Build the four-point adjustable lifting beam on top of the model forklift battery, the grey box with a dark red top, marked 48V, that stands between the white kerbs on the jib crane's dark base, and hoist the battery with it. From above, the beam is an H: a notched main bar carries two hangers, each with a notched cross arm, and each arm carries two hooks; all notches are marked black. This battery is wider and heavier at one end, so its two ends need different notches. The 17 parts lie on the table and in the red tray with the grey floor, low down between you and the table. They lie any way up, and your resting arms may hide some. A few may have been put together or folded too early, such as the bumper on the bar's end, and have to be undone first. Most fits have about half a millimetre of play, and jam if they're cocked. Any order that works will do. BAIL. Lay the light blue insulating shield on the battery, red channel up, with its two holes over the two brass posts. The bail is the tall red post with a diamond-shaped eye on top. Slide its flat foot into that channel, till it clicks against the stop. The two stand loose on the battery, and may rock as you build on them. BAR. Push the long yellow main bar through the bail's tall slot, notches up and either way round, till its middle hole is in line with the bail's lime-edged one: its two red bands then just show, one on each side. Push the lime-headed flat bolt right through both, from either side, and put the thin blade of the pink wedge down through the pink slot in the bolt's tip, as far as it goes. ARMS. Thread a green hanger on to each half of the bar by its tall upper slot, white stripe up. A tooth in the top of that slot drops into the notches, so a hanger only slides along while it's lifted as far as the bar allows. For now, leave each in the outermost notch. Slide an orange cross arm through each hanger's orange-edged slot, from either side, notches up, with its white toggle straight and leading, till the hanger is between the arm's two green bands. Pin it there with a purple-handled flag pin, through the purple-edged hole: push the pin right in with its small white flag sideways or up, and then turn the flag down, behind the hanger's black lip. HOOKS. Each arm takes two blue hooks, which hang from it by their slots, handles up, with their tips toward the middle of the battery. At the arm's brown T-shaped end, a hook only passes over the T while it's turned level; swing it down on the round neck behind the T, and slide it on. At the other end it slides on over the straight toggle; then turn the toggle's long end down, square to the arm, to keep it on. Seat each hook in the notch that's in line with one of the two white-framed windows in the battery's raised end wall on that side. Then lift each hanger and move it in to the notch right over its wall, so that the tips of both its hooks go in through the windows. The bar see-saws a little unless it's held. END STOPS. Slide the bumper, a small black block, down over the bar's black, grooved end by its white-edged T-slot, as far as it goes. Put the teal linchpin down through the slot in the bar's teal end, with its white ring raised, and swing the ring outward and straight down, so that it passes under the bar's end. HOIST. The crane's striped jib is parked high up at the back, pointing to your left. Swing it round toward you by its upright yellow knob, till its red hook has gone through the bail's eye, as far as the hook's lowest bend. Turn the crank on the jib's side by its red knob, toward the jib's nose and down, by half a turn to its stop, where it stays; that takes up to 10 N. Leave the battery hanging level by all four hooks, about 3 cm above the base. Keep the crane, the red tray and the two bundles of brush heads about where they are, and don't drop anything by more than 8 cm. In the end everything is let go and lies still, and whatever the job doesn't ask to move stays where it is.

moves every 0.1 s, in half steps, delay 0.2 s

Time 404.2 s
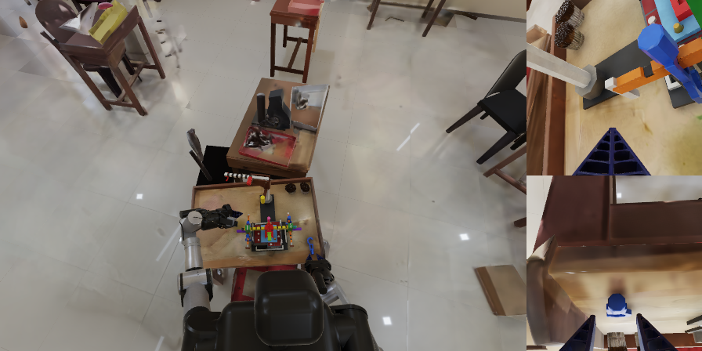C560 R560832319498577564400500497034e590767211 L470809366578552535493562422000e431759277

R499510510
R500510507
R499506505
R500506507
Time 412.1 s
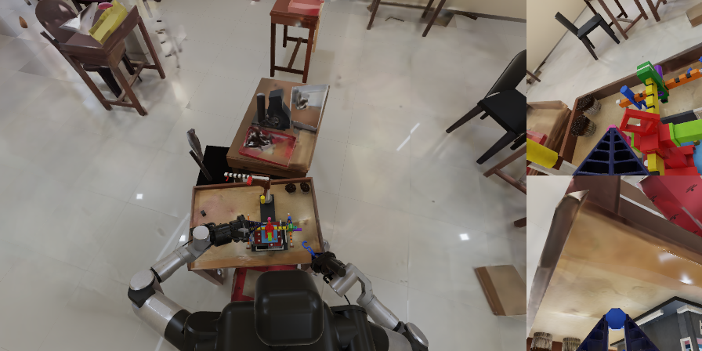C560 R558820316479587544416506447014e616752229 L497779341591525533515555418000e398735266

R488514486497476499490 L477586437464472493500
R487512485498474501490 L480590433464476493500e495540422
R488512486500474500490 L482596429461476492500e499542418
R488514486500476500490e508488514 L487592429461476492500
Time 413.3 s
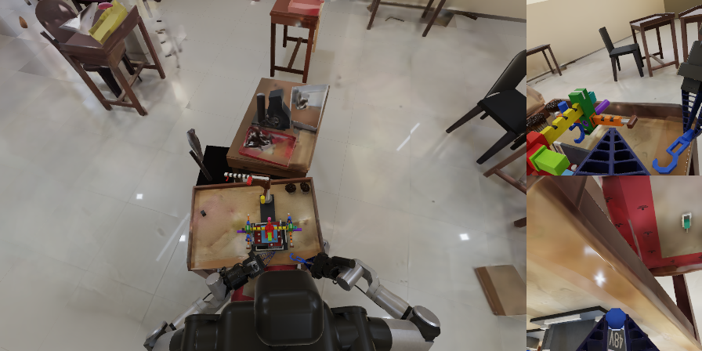C560 R548825307454584528457506410014e624741240 L511791312584500554552523418000e411765227

R490502487514468508490 L494570457469502506500
R489498488515470510490 L496570456469502506500
R492494491519472512490 L497568455471502505500
R493492492521474513490 L497566455471502505500
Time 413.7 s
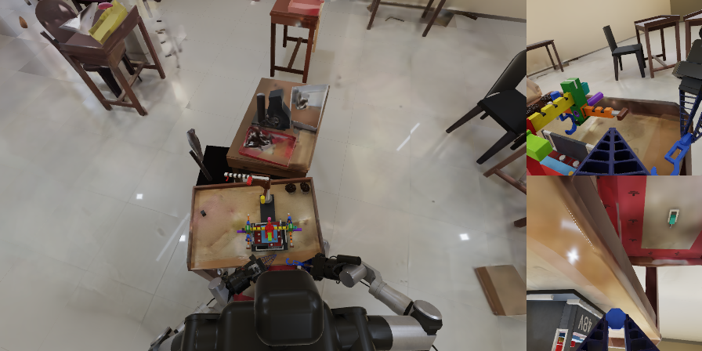C560 R544824304442578524478514403014e626738243 L512794310583499556555519419000e414767223

R497488495523478512490 L502550464477502504500
R499484498523480512490 L504530475484502500500
R501480502526482513490 L503516485491502501500
R505476504529484514490 L499512491
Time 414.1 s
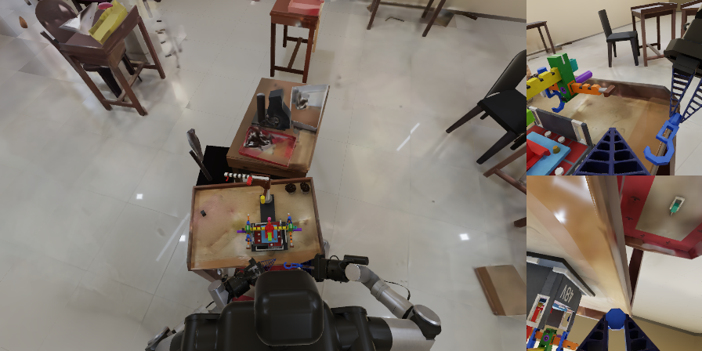C560 R542821303430568524496529404014e624741240 L512801306583507555554513417000e412765223

R507474505530486513490 L501506495
R508474509530488513490 L501502497
R509472511532492512490
R511472512534494511490
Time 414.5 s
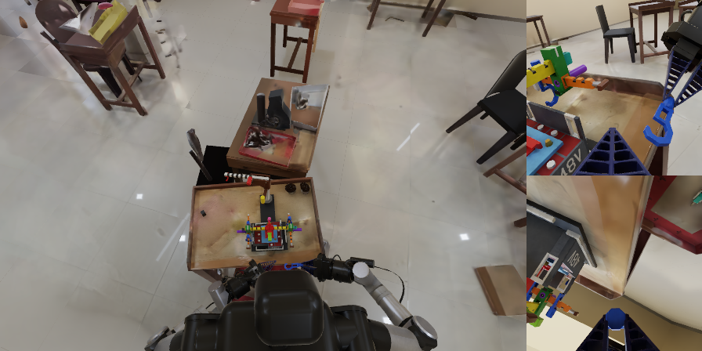C560 R542816303421554528504550414014e621747232 L512802305583509554554511416000e412765223

R514470513534496511490
R514470517535498508490
R515472519536500507490
R515472519536502507490
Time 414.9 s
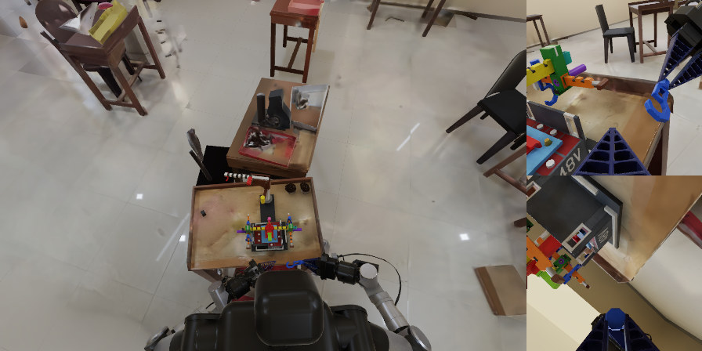C560 R544809306416540536504571430014e616752227 L512803305583509554553510416000e411765223

R516476521535504505490
R515476522534506503490
R511480524535508501490
R509484523535510501490
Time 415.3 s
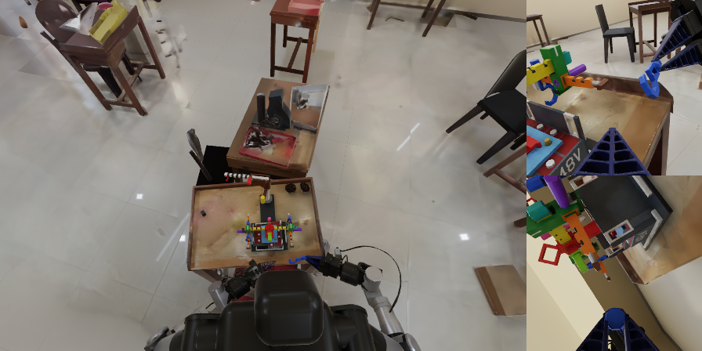C560 R546803310415525546500588452014e610758223 L512802305583509554553510416000e411765223

R501494525535512501490
R492502526534514499490
R481510520524510498490
R478514515513506499490
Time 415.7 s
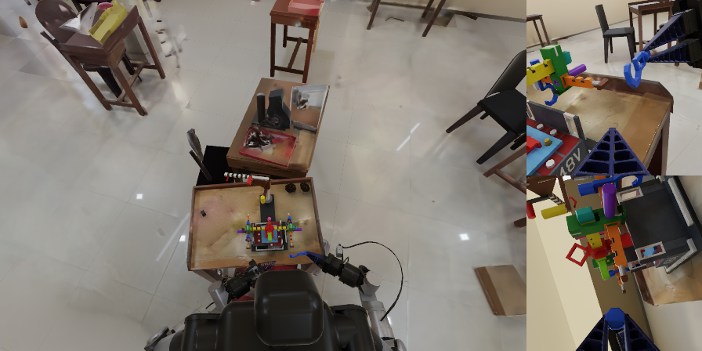C560 R547801315419512557498597477014e602763220 L512802305583509554553510416000e411765223

R479514512509504499490
R483512507506504499490
R487510505
R488508503504500500490
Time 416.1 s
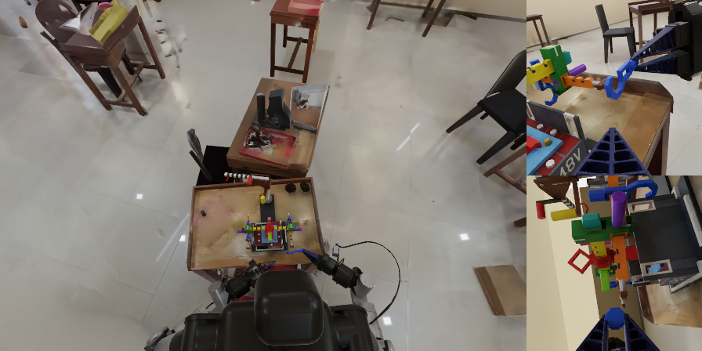C560 R543803318422506562498599488014e595768220 L512802305583509554553510416000e411765223

R488508503
R488508503503500501490
R488506503
R488506503502502499490
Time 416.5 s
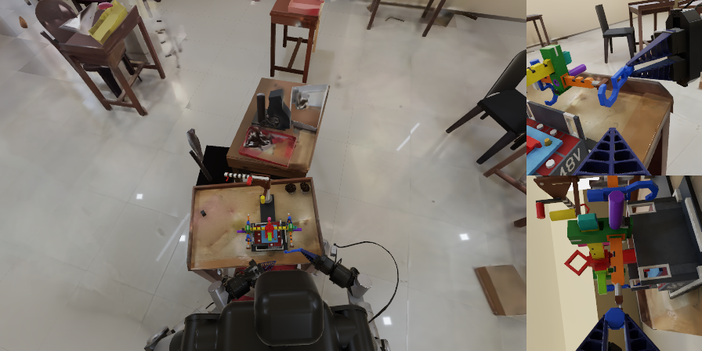C560 R541805319423505563499600491014e592769221 L512802305583509554553510416000e411765223

R490506503
R493504500
R496502498
hold
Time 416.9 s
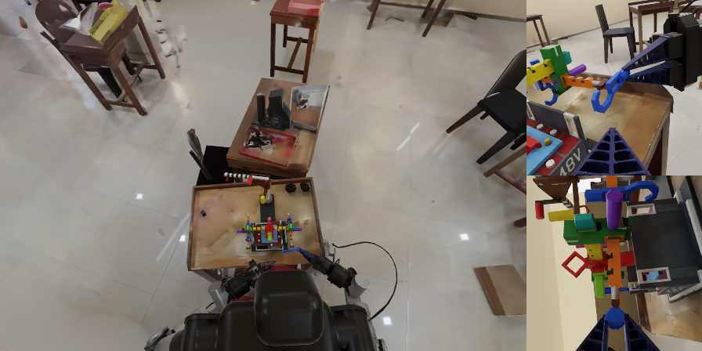C560 R540806320424504564499600493014e590770220 L512802305583509554553510416000e411765223

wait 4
R498500504500508500490
R497498506500516500490
R498498504500510500490
hold
hold
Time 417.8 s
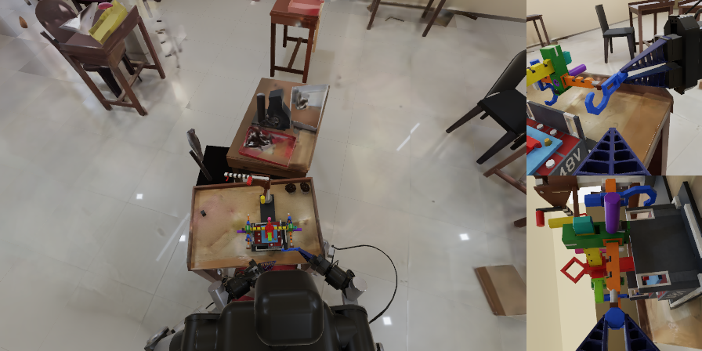C560 R539806320427504569499600492014e588770218 L512802305583509554553510416000e411765223

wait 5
R503498501
R504498502
hold
hold
hold
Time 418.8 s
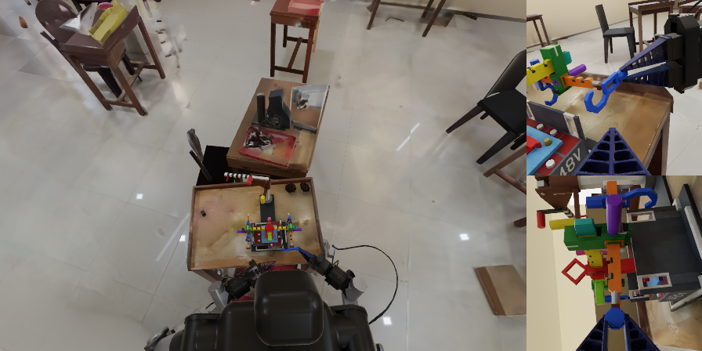C560 R539805320428504569499600492014e588770218 L512802305583509554553510416000e411765223

hold
R500500504
R501502509
R500502512
R500502507
R500500507
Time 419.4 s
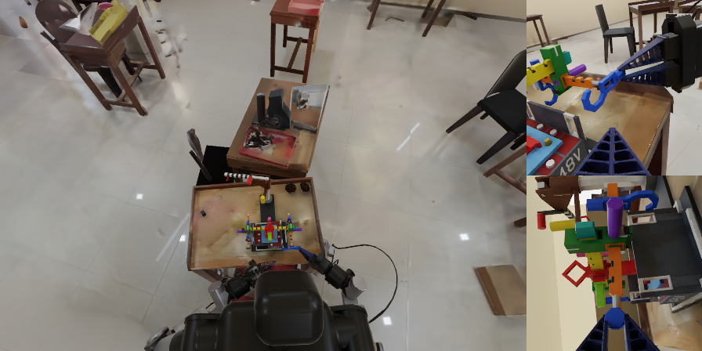C560 R539806322428504569499600492014e588771219 L512802305583509554553510416000e411765223

R501502509
R500502512
R500500507e511498507
R500500507e513496506
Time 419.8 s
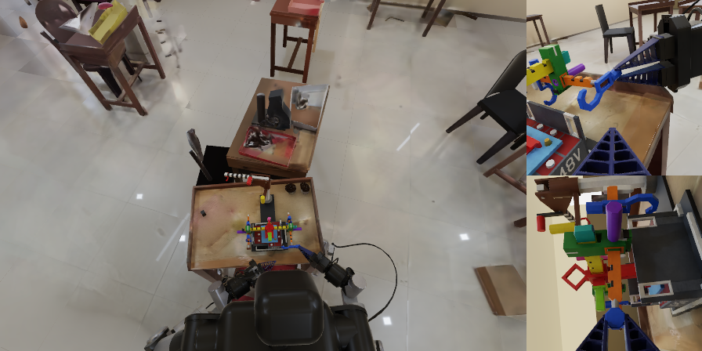C560 R539806323428504569499600492014e588771220 L512802305583509554553510416000e411765223

R495502507
R495502512
R498502508
hold
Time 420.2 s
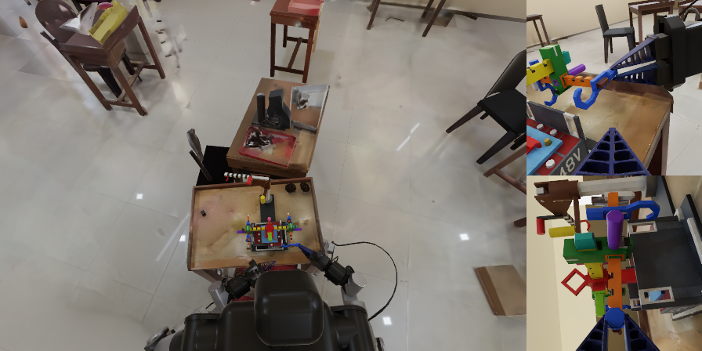C560 R539806325428504569499600492014e590771222 L512802305583509554553510416000e411765223

hold
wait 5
R501494502500496484490
R502490503500494468490
R498482501503494461490
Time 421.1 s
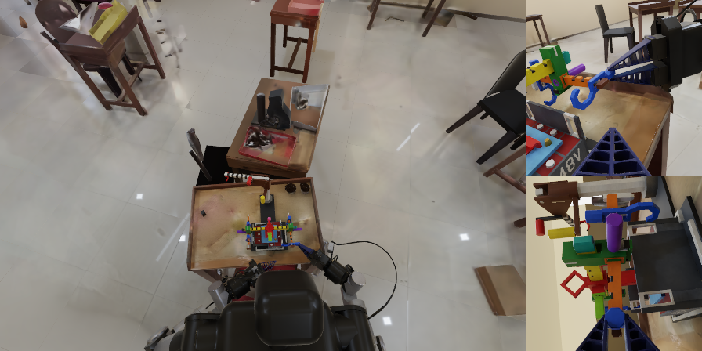C560 R539806326428506569501600492014e591770223 L512802305583509554553510416000e411765223

R492484498503494461490
R491484496504494463490
R491484496504496463490
R490486494504496463490
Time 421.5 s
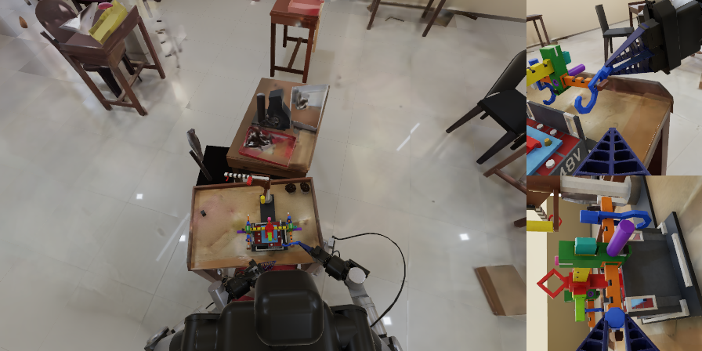C560 R540804327430526567528596493014e602764222 L512802305583509554553510416000e411765223

R485482495504494463490
R484482496504494463490
R486480499505494460490e480522502
R489480502505496460490
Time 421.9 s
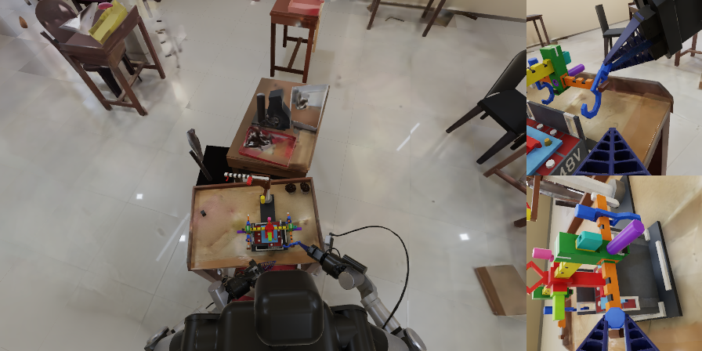C560 R539803327438544565554584495014e613755226 L512802305583509554553510416000e411765223

R490478506507496464490
R488482503505496465490
R485486502504496463490
R484486500504496463490
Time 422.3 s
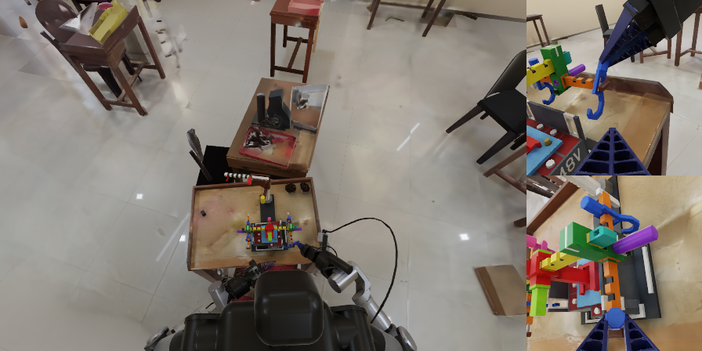C560 R537801327451558565576565499014e608760228 L512802305583509554553510416000e411765223

R483486498504496463490
R481488499504496463490
R479490500502496464490
R486492499502498480490
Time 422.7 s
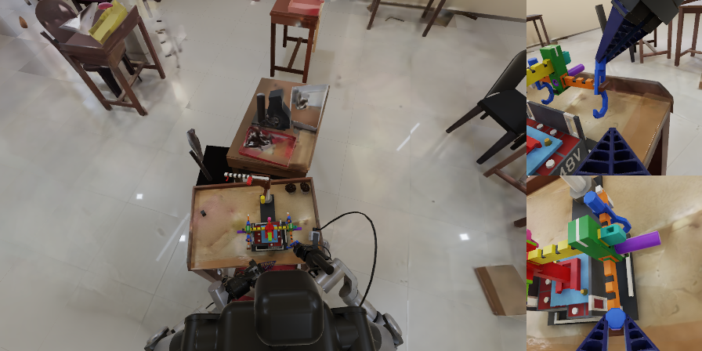C560 R536800327469569565591540501014e602766238 L512802305583509554553510416000e411765223

R487492501502498483490
R493498500500498472490
R487496501503496477490
R487498498503496477490
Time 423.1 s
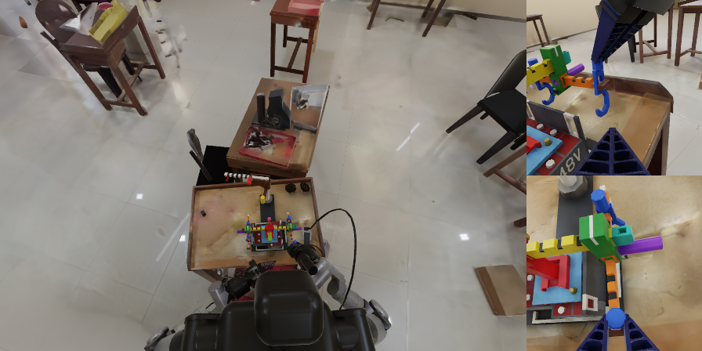C560 R534799327482573566598522503014e594770248 L512802305583509554553510416000e411765223

R492500498501498469490
R488498500500498477490
R491498501501498490490
hold
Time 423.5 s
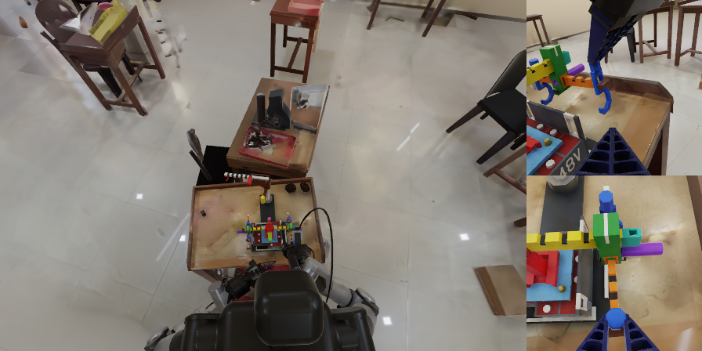C560 R532798326494574567600503505014e587771257 L512802305583509554553510416000e411765223

hold
hold
hold
hold
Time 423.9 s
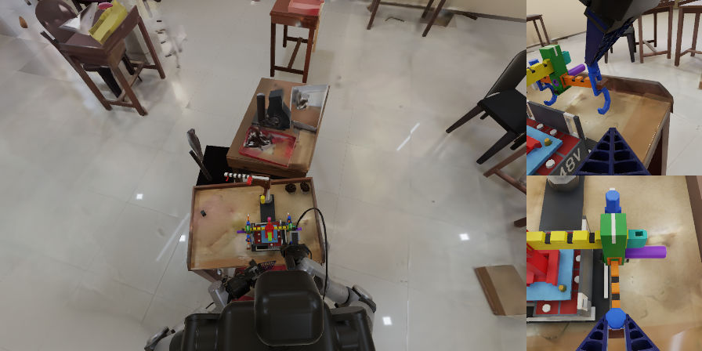C560 R531798327496574567600501506014e585771259 L512802305583509554553510416000e411765223

hold
hold
hold
hold
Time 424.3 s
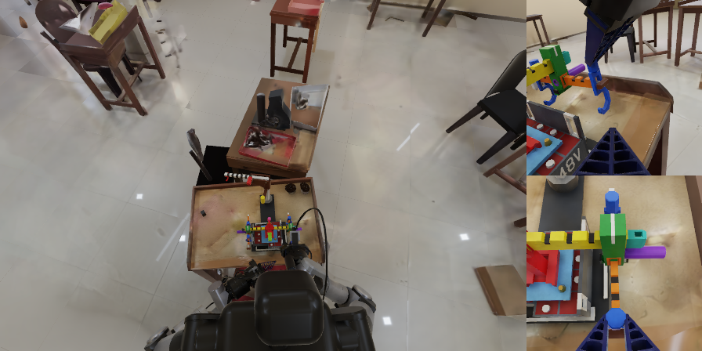C560 R532798327496574567600501506014e585771259 L512802305583509554553510416000e411765223

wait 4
R500500504
R501500509501502502490
R500500512
R499500510
R499500510
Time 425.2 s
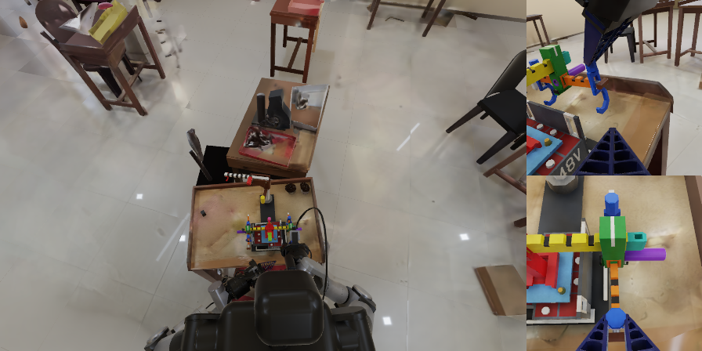C560 R532798327496574567600501505014e585771259 L512802305583509554553510416000e411765223

R500500512
R501500513
R499500510e492506493
R499500510e491506492
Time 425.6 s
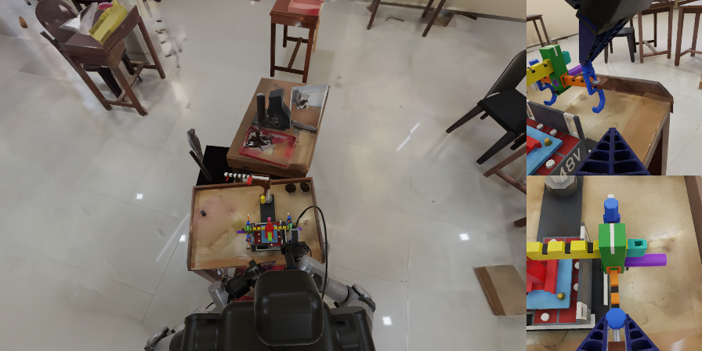C560 R531798329496574567600501505014e585771260 L512802305583509554553510416000e411765223

R502502511
R503502512
R499500510
R499498505
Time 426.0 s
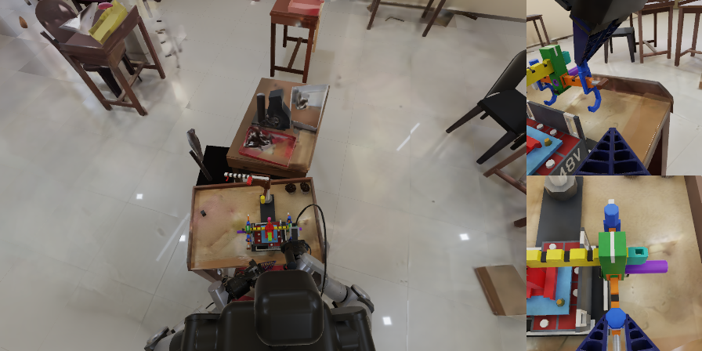C560 R531799331496574567600501505014e583772259 L512802305583509554553510416000e411765223

hold
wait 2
R500504500503500501490
R500508500
R502514496
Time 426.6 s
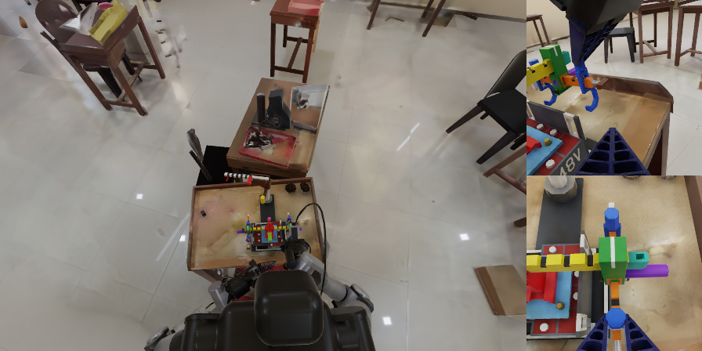C560 R531798333496574568600501505014e583772260 L512802305583509554553510416000e411765223

R502514499
R502510499
R501504497
hold
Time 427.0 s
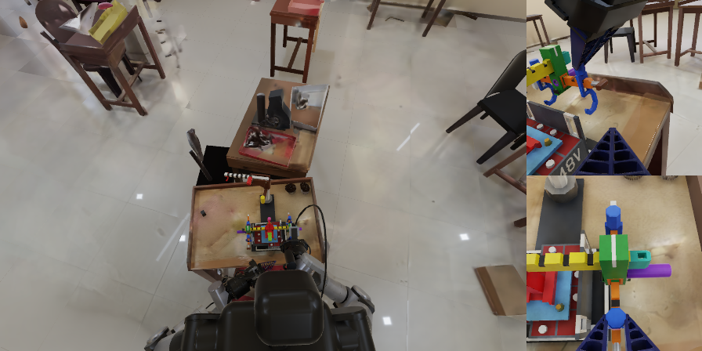C560 R531800333496573568600501505014e584772259 L512802305583509554553510416000e411765223

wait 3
R502502499500500500514
R502502499500500500512
R500500500500500500510
hold
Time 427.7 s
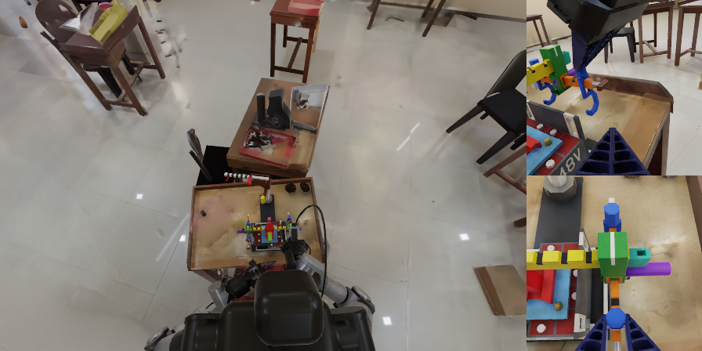C560 R531801332496573568600501505020e584772258 L512802305583509554553510416000e411765223

hold
hold
R499490491
R502480483
R499466470
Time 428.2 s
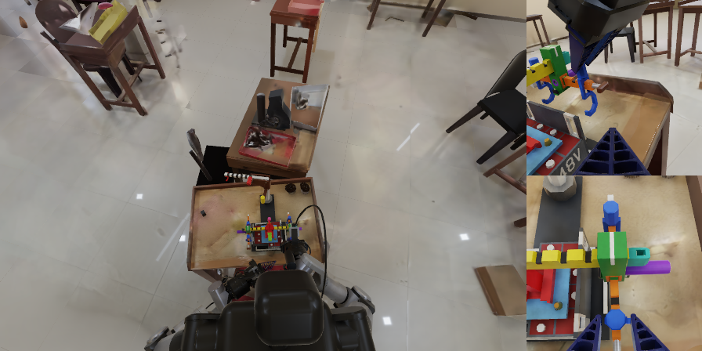C560 R531800332496573568600501505025e584772258 L512802305583509554553510416000e411765223

R500458463
R499468478495504515511
R502480496491510528511
R511488507488516532506
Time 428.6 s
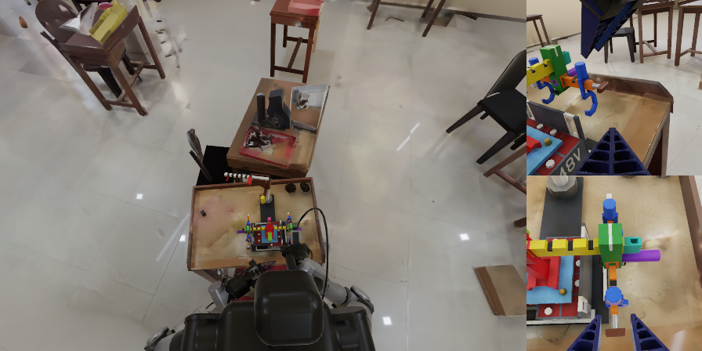C560 R532794326495574567600503504028e583772258 L512802305583509554553510416000e411765223

R510494510487516533500
R510496513484516532500
R512498514484516532500
R509498516483516531500e527490507
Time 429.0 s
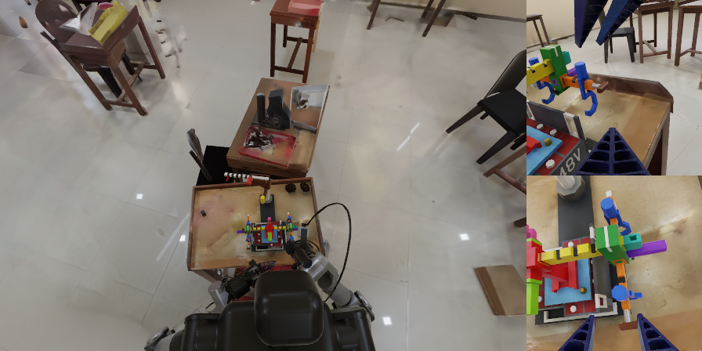C560 R532792327483577561597525494036e584773255 L512802305583509554553510416000e411765223

R511500515482516529500e536484514
R510496517483514526500
R506498515482516529500
R504496514479516528500e521486516
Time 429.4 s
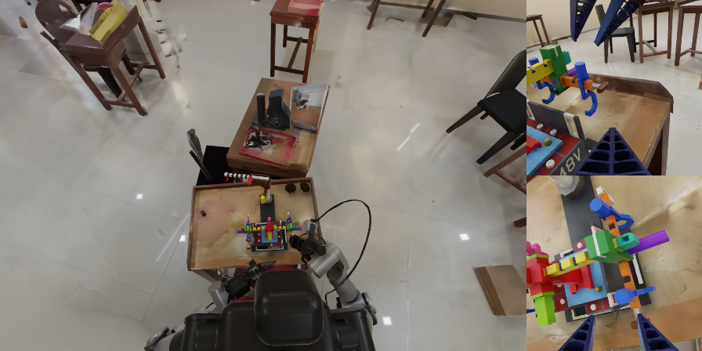C560 R533792329471580553587544480036e587772256 L512802305583509554553510416000e411765223

R503498512477516527500e534480522
R505496516476516523500
R500496512476516523500
R499492510474516522500e518482524
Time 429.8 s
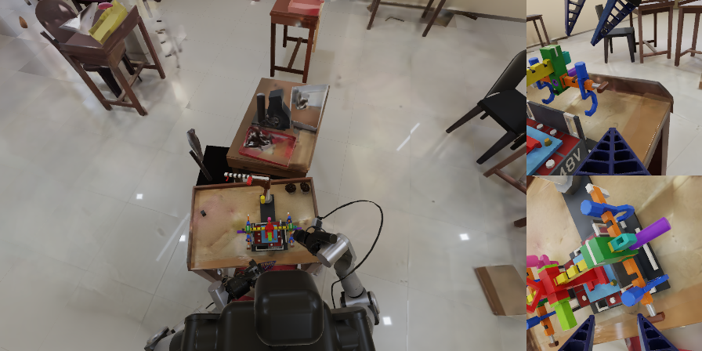C560 R533791331460581544574556463036e590769259 L512802305583509554553510416000e411765223

R498494508473516520500e529474527
R500494512473516518500
R498492508472518519500
R498490508471518517500e519476528
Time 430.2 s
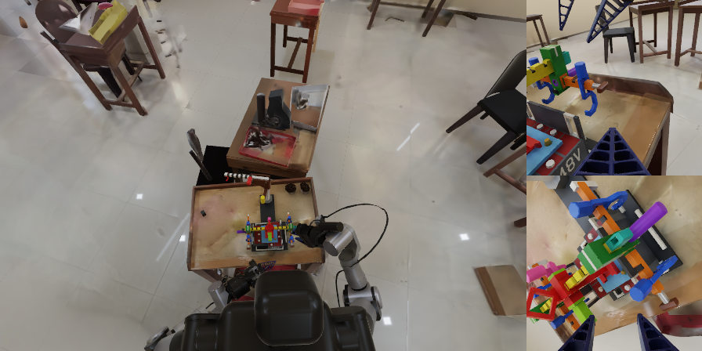C560 R532790332452581533560558444036e592766264 L512802305583509554553510416000e411765223

R498490508470518515500e528470528
R502494511470518513500
R499494510470518513500
R502492511470518513500e518472527
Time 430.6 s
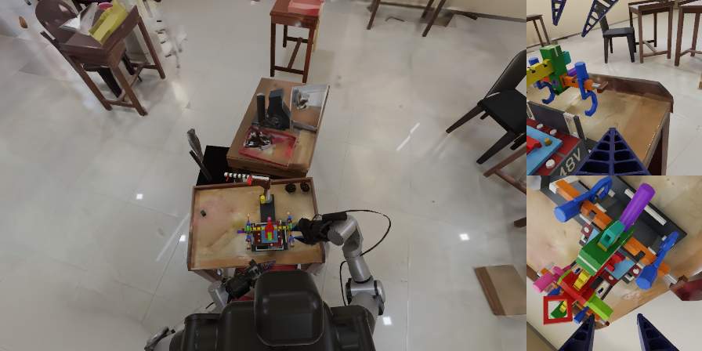C560 R531788333446581522544550425036e595762269 L512802305583509554553510416000e411765223

R503492512470518513500e527464526
R509498516468518509500
R507496517468518512500
R511496519468518512500
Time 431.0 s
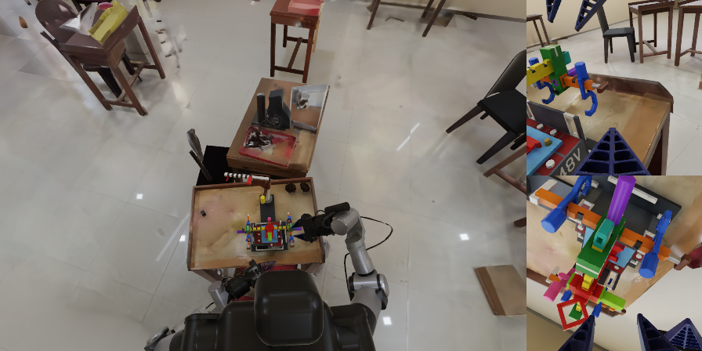C560 R531787335441580511530535411036e597757274 L512802305583509554553510416000e411765223

R513496523469518511500e515466526
R514498524472518512500e518462524
R518506524474516508500
R514506520479512508500
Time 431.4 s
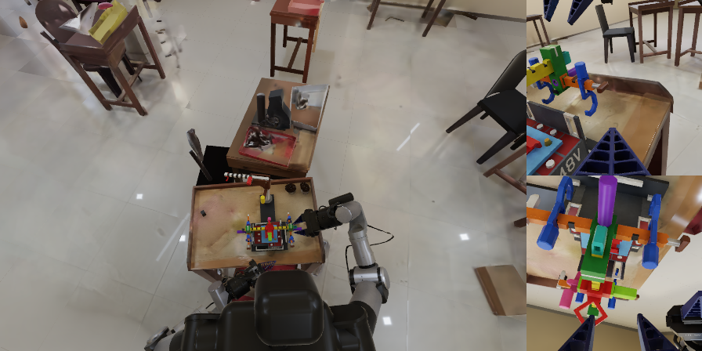C560 R533786339435576501516515402036e597753280 L512802305583509554553510416000e411765223

R509502516487508505500
R507502512490504503500e507480512
R506500510493502504500e511478512
R510504510494504501500
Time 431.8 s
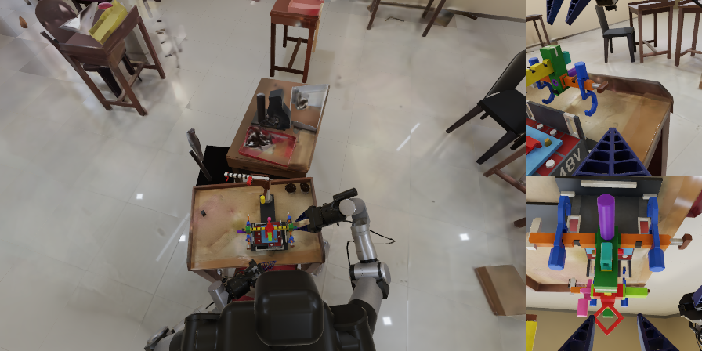C560 R535787342432573497508503400036e597749283 L512802305583509554553510416000e411765223

R508504509492504502500
R508502509492504502500
R504500507
hold
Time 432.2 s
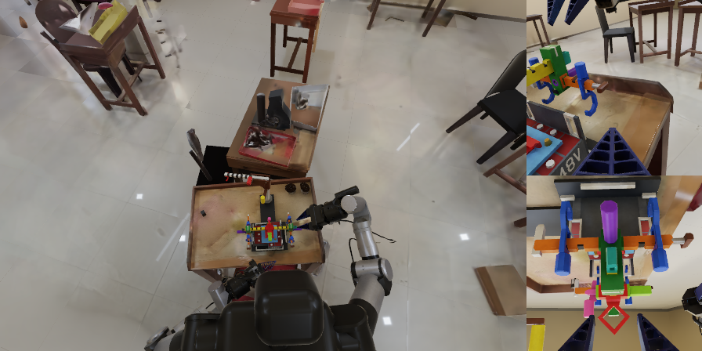C560 R537787344430572495505498400036e598746285 L512802305583509554553510416000e411765223

Re509494499
Re508494498
hold
hold
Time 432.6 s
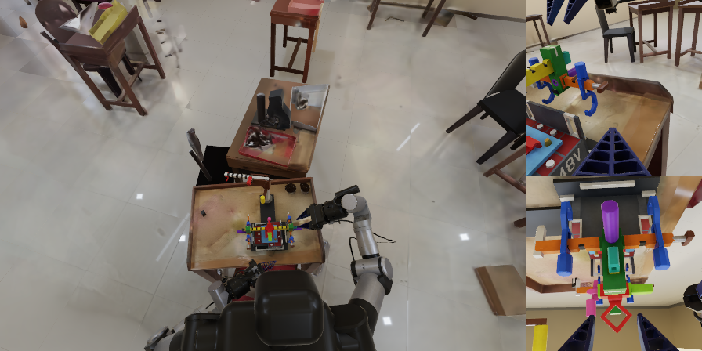C560 R537787345430571494505497400036e598745286 L512802305583509554553510416000e411765223

hold
hold
hold
hold
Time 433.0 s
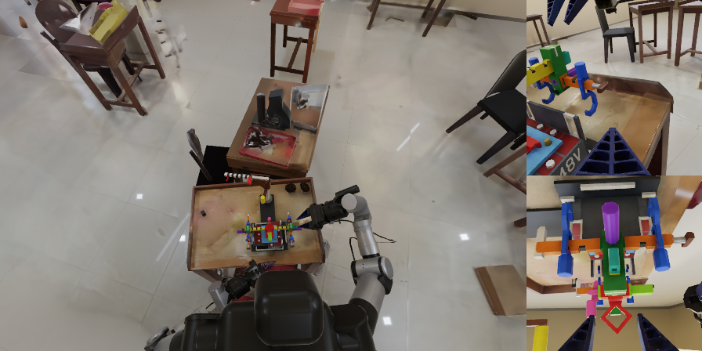C560 R537787345430571494505497400036e598745286 L512802305583509554553510416000e411765223

hold
R487518498503500501500
R476530498505502501500
R477530492
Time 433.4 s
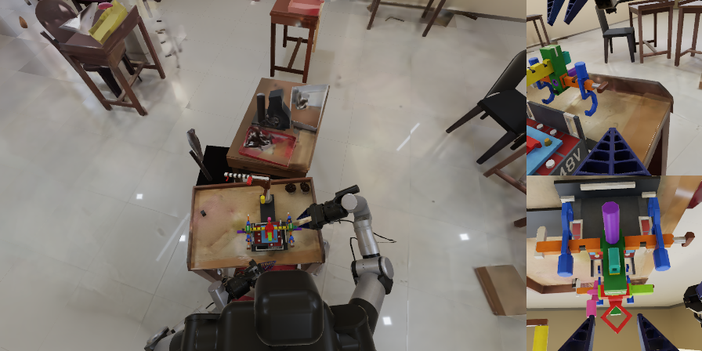C560 R537788345430571495505497400036e598745286 L512802305583509554553510416000e411765223

R483522494
R485520497
R485520497
R489518497
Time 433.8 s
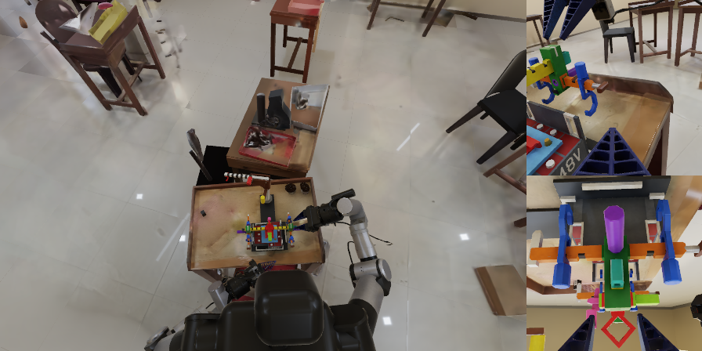C560 R533792345429571497504500400036e597748284 L512802305583509554553510416000e411765223

R491514496
R494512497
R492512498
R492512498
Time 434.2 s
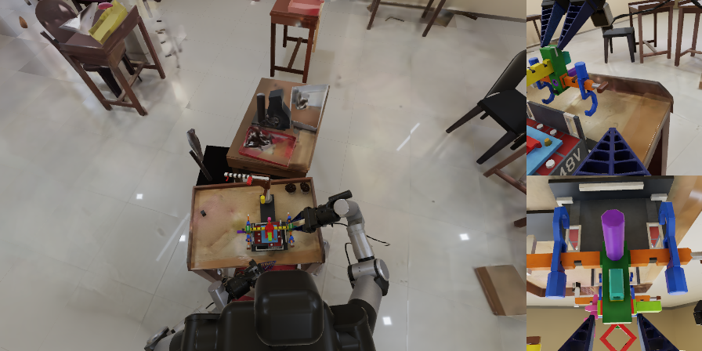C560 R531795345429571497504499400036e596749284 L512802305583509554553510416000e411765223

R494512497
R496510498
R499506498500500500465
R499504498500500500465
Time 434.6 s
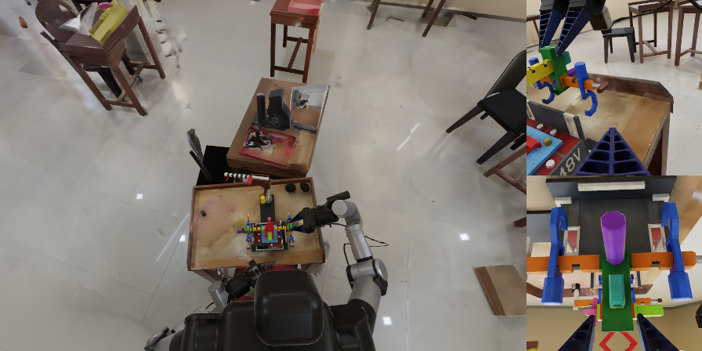C560 R529797344429571497504500400036e595750284 L512802305583509554553510416000e411765223

R499504498500500500479
R499502498500500500479
R499502498500500500479
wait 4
R500494500501500497490
R500488500
R500484500501500495490
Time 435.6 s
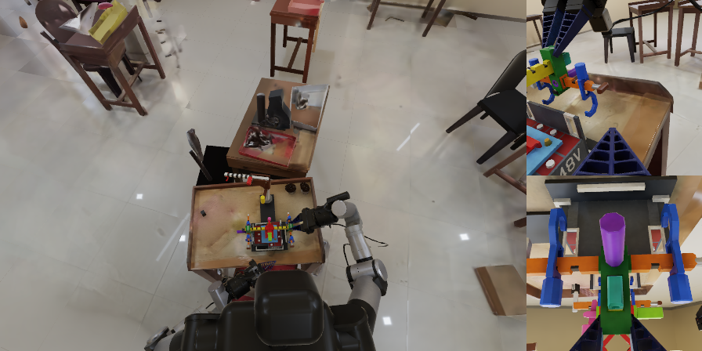C560 R529797344430571497504500400022e595750284 L512802305583509554553510416000e411765223

R502484499500500493490
R500488500
R501494502
hold
